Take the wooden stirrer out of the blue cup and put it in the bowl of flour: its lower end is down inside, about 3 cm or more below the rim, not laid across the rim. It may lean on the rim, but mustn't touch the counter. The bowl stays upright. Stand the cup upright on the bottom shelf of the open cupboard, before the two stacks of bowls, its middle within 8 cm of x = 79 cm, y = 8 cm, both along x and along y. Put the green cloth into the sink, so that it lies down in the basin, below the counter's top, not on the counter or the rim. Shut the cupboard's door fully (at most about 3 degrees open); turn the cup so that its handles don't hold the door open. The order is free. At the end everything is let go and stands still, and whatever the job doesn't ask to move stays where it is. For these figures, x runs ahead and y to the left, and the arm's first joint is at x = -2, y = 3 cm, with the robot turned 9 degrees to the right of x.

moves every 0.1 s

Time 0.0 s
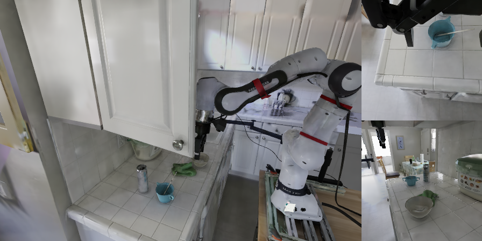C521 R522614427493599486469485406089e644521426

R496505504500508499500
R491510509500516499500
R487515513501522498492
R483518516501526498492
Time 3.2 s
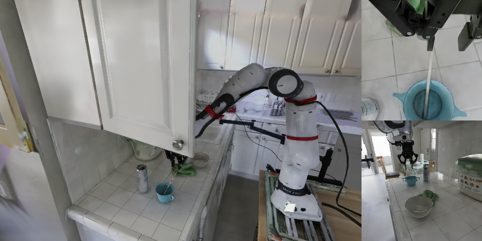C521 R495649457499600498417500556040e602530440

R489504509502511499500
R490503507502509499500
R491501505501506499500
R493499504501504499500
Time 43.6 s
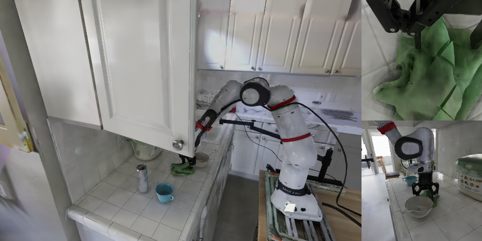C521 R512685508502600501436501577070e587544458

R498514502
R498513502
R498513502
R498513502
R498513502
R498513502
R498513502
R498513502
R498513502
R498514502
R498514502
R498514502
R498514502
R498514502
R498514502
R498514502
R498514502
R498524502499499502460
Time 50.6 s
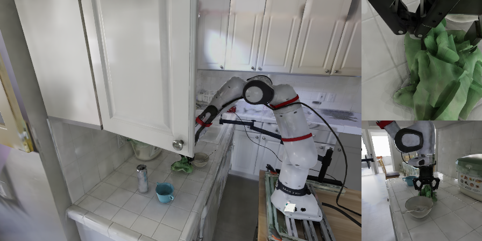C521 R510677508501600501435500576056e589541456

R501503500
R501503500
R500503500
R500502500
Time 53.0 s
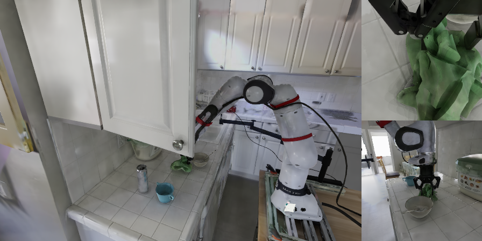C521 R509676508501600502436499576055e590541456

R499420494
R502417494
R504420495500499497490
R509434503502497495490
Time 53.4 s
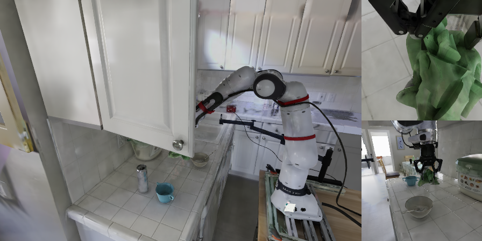C521 R507651509500600503435498576055e598534451

R512447511504495492490
R517465523506492489490
R520478532508489487460
R516488525506491489462
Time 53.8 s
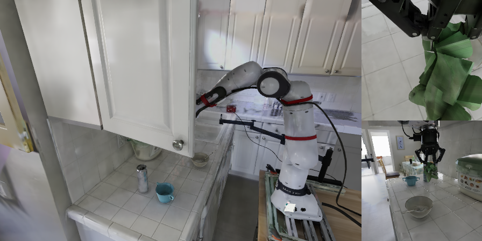C521 R511640515508599510431498572029e601532450

R515494528506489488470
R515497532507487487472
R513499528506488488472
R514499532507488487472
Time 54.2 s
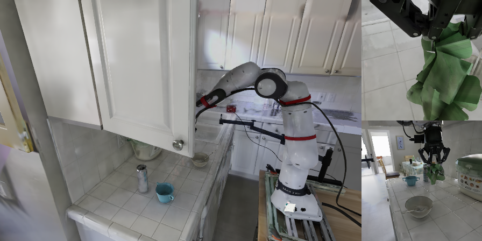C521 R516639526517596522423499564027e599533451

R515498536508487486490
R513497531506488487490
R514496533507488487490
R516496536508487485490
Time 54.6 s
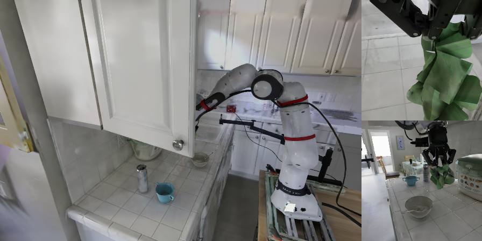C521 R521639537525591533417503556027e597535453

R514496530507489487490
R515497532507488486490
R515496536508487485490
R513496532506489487490
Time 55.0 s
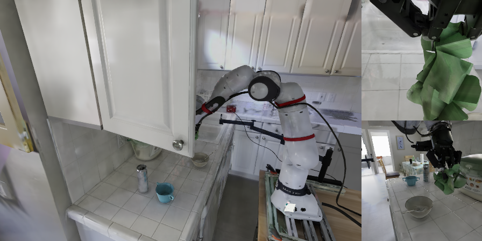C521 R526639546531585543413508548027e595536454

R513497535507488487490
R513497538508487487490
R510498533507488489490
R510500536506489489490
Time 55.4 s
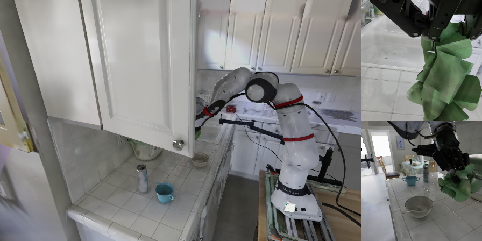C521 R531638557536576554410514540027e593538455

R510501539506489489490
R508501536506490490490
R506503539506491492490
R504504542506492493490
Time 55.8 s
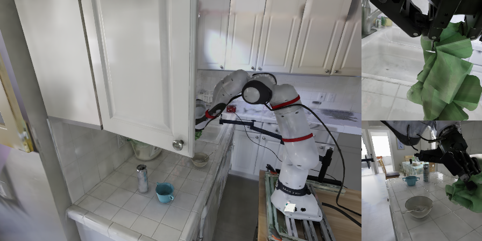C521 R535638569537567564408520533027e591540458

R503504542505493494490
R502505546505494495490
R500506549505495496490
R499507550505496496490
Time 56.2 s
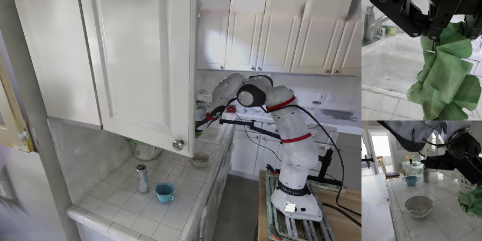C521 R537640582537562570407521530027e588545461

R498509551505497497490
R496510552505497498490
R494510553504497499490
R494507541503498499490
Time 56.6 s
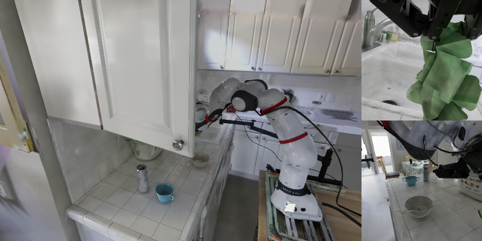C521 R538643595536558573407520530027e584551467

R494507542503498500490
R494507544504498500490
R494508550504498500490
R495507541503498499490
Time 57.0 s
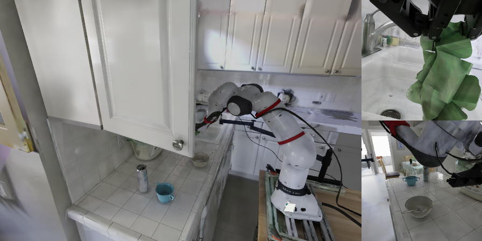C521 R538645606535555576406518530027e582558473

R495508543503498499490
R494509546504498500490
R494509551504498500490
R495507542503498500490
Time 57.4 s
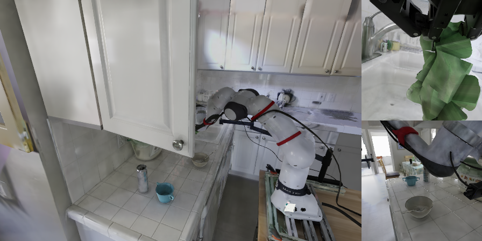C521 R538647618534552579406515530027e581567479

R495510543502499500490
R494511545502499501490
R494512548502499501490
R497521548500500503490
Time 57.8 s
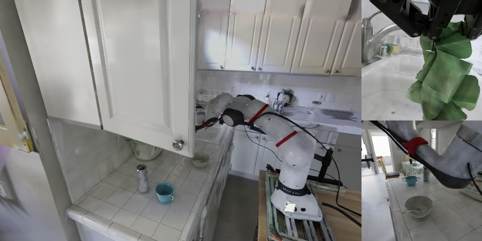C521 R539650629534550580406513531027e582578486

R501530545498501505490
R501528534497500505490
R504533523495501507490
R506537514492502509490
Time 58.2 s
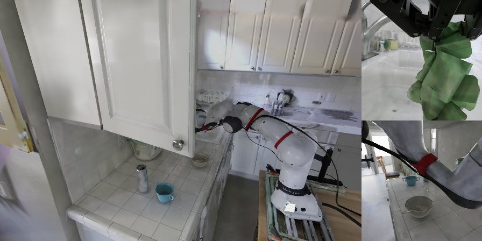C521 R541660637533553579406508534027e585590493

R507536508490503509490
R510539504489504510490
R512541502488504511490
R513541501488504511490
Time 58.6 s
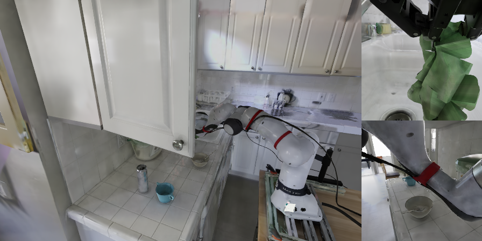C521 R545672637531562572408501539027e588596497

R514543500487503512490
R514543500487504512490
R513542499487503512490
R512542499487503512490
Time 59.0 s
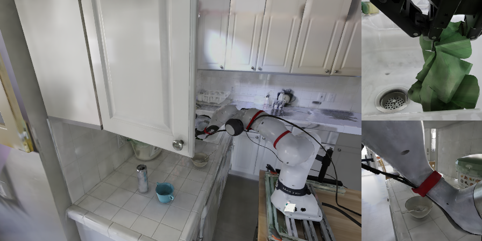C521 R550685636527573563410495544027e592600500

R509540499488503512490
R507535500489502511490
R504527501491501509490
R501522501492500508490
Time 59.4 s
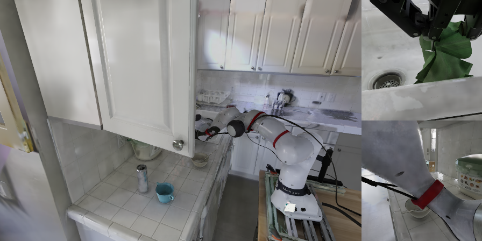C521 R554696635522581555413491548027e596605502

R499518501493500507490
R497516501493500506490
R497514501494499505490
R499512500494499504490
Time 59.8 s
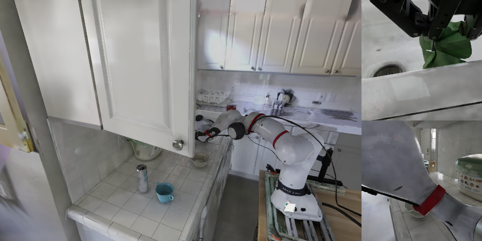C521 R554701635518584552414488549027e598610503

R500511499494500503490
R501510499494500503490
R500510499494500503490
R500508499494500503490
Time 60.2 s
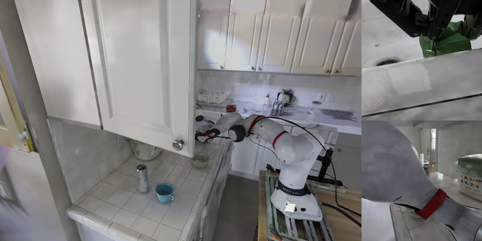C521 R554704634516586549415487550027e600614503

R500506499495499502540
R500503499496499502540e504514499
R500501499497499502540e503508500
R500500499497499501540
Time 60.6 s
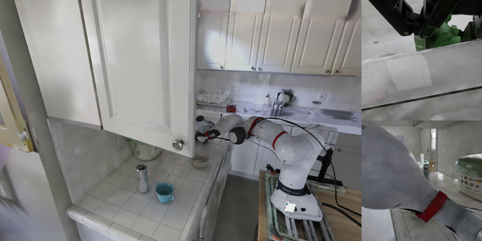C521 R553705634515587548415487551050e601618503

R501498500497499501534e502504500
R502498501498499500525
R501499500499499500516
R500501499500500499506
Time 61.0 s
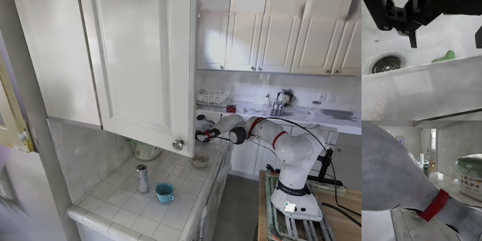C521 R554704635513588546415487550080e601619503

R500502498e499502499
R500501499
hold
hold
